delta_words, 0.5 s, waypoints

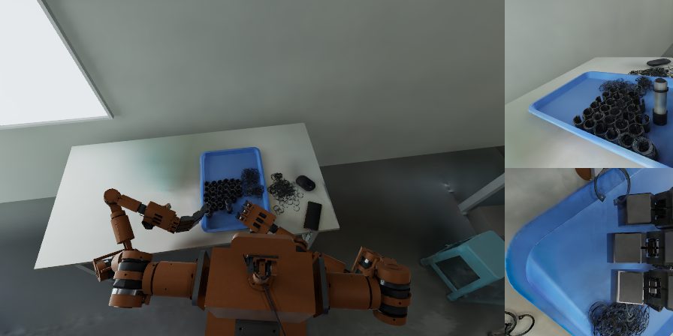R -9 1359 553, 12 98 18, 12 17 -98, 31, tips -132 -55 130, -136 -96 125, -106 -118 125, -84 -143 113. L -382 1218 597, 5 35 93, 93 -35 9, 121, tips -131 37 143, -216 177 107, -192 209 104, -161 233 94. Camera 1399, 0 83 56, 100 0 0

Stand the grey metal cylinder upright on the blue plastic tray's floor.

R right 1 down 1 tipaway 0 open 20t501504503i484486506m478480504r479480504 L right 1 down 2 near 2 tipaway 0t500500500i500500500m501500501r500500500
